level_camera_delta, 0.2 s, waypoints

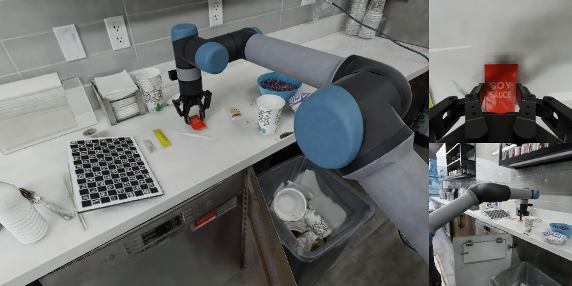R -93 492 730, 1 100 -1, 89 0 46, 45. Camera 524, -3 64 77, 100 5 0

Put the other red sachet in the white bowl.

R500480500501500501499
